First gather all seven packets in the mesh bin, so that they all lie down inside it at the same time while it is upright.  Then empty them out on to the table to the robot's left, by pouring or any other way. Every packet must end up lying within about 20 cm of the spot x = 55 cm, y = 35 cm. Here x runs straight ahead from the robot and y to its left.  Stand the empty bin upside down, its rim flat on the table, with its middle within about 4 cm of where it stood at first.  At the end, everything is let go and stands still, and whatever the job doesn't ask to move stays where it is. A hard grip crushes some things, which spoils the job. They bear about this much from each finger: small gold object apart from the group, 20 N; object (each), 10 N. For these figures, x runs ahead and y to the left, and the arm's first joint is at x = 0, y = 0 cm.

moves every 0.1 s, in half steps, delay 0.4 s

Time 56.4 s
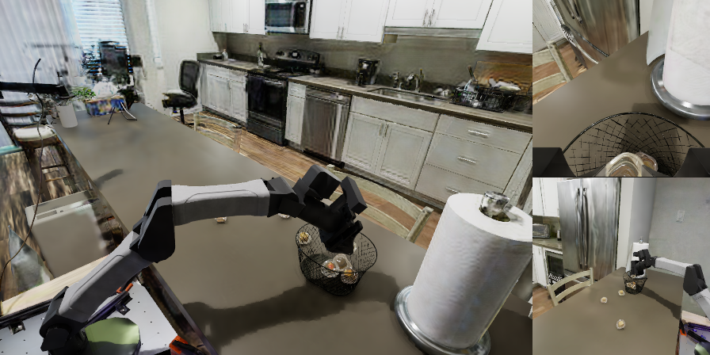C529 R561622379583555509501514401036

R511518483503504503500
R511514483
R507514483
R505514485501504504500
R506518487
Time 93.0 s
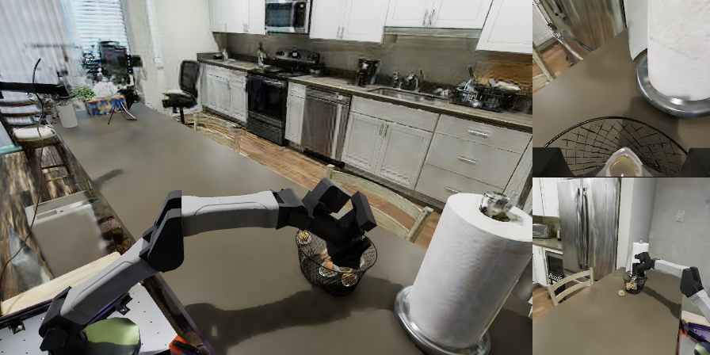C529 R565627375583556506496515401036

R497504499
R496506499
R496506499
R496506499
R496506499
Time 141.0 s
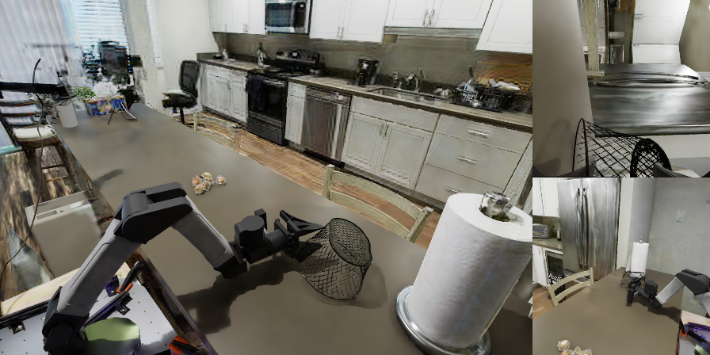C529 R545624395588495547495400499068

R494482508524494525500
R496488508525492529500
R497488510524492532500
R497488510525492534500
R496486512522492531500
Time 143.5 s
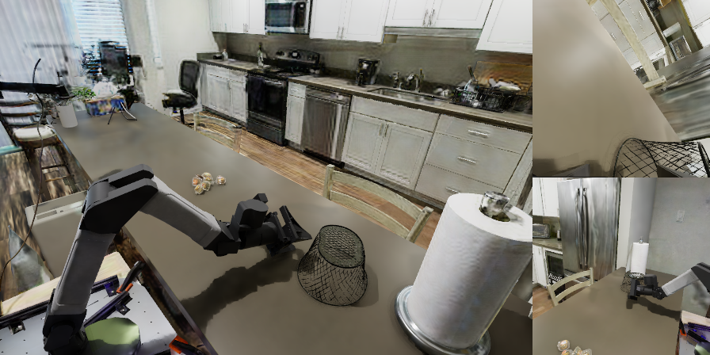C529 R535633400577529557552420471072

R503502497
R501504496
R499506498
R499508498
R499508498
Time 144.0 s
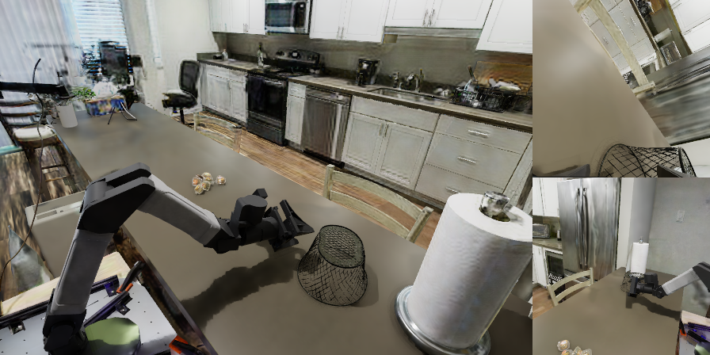C529 R536628401579524557547417470072

R498508501
R498508501
R498508501
R498508501
R498508501
R498506501
R480490499501500504500
R461472499503502508500
R433452496509506520500
R413438493514510533500
R400436489520514544500
R391452481519516553500
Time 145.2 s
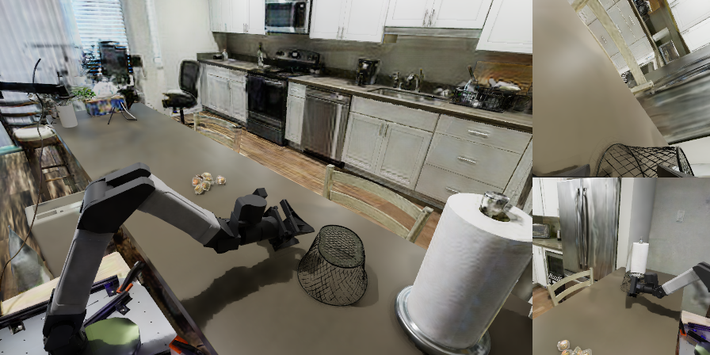C529 R535627401579524556547417470072

R382476474517518560500
R375490472515518565500
R374484473514518563500
R372470474515518560500
R371462472514520557500
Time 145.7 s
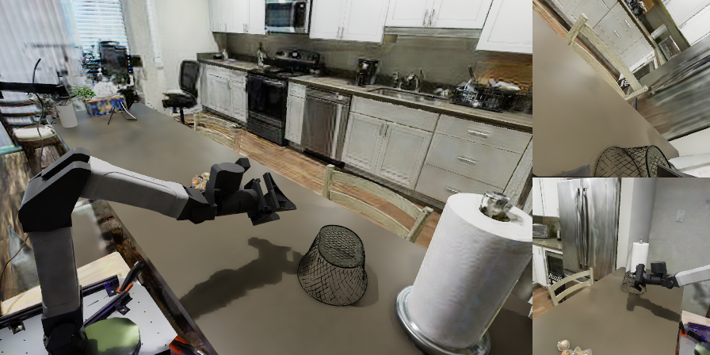C529 R520608401578527556555428458072

R368460470513518555500
R366464469511518554500
R365468465509518554500
R365468465509518554500
R366466463508518552500
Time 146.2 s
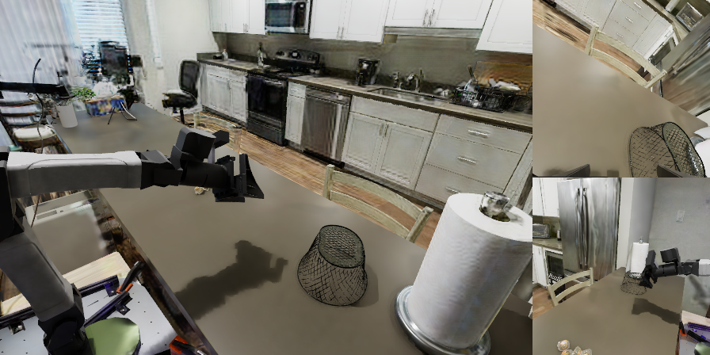C529 R495593399572543555569453445072

R366462463507518550500
R368460462505518551500
R376454461506520553500
R384452461507522555500
R423486468500518547500
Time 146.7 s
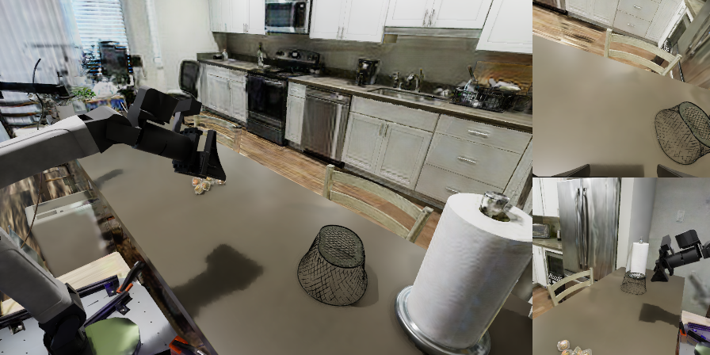C529 R471578397564553556574476437072

R455526476492514537500
R476556481484510531500
R488552489485506522500
R494538494489504517500
R494528496491504512500
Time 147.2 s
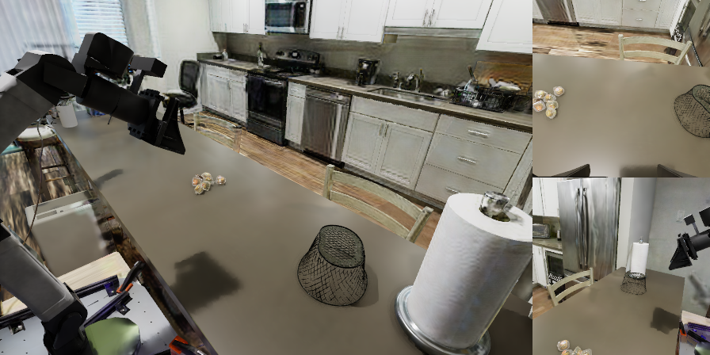C529 R454561394559556558572497431072

R497524497493502509500
R499518498496502506500
R500510500
hold
R503496501
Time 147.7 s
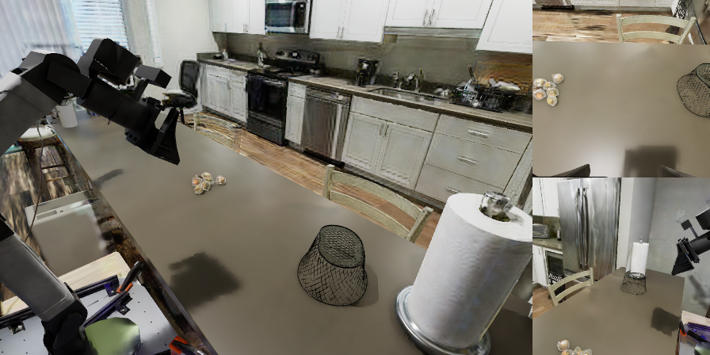C529 R452567392554565553570500428072

R503496501
R503496501
R503496501
R503496501
R503496501
R501496502
R501496502
R501496502
R503496501
R503496501
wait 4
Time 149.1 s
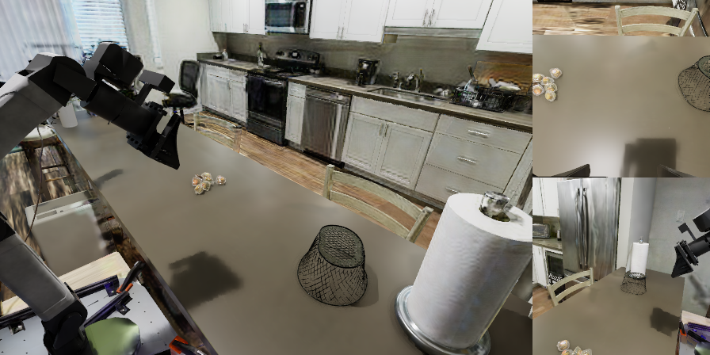C529 R452569392554567552569500428072

hold
hold
hold
hold
hold
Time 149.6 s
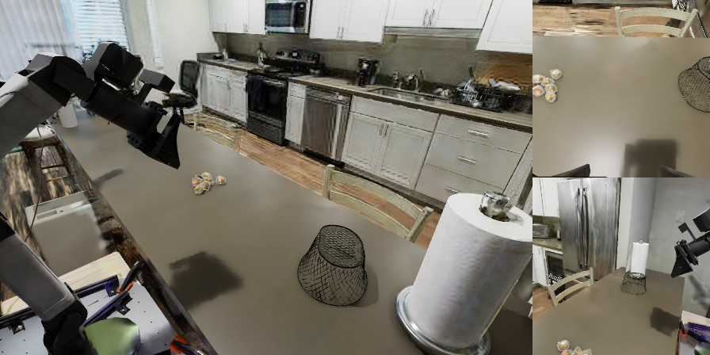C529 R452569392554566552569500428072

hold
hold
hold
hold
hold
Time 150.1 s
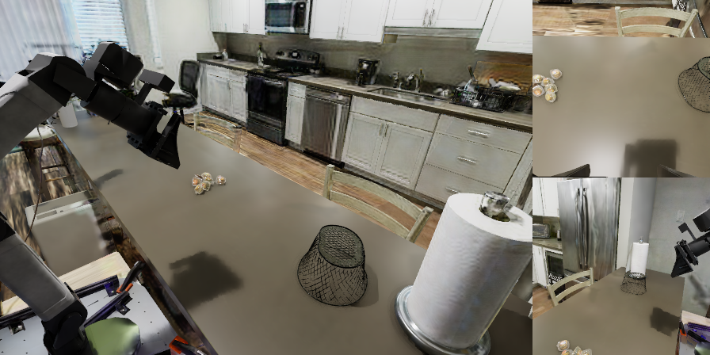C529 R452569392554566552569500428072

done
